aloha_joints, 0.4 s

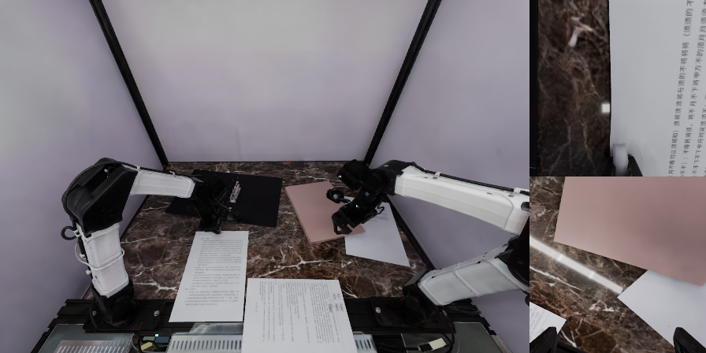R joints 35 78 60 -63 0 1, 220 -265 132, 13 8 -99, 52 -86 -1, 85. L joints -33 108 65 -41 8 57, 278 192 15, -1 -17 -99, -100 -1 1, 8. Camera -165 3 675, 76 0 -65, 0 -100 -1
[-0.571, 1.881, 1.142, -0.709, 0.138, 0.991, 0.09, 0.603, 1.364, 1.055, -1.098, 0.008, 0.010, 0.89]

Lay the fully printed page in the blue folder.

[-0.569, 1.866, 1.142, -0.721, 0.134, 0.994, 0.00, 0.603, 1.364, 1.055, -1.098, 0.008, 0.010, 0.88]
